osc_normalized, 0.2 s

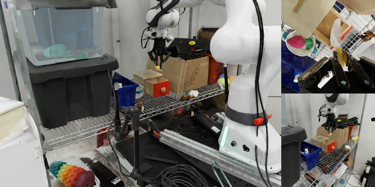R 695 -155 195, -6 8 -99, -76 -64 0, 21. Camera -428 650 569, 80 -48 -37, -52 -85 -1

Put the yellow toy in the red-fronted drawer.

[0.008, -0.003, -0.009, 0.009, 0.001, 0.019, 1.00]
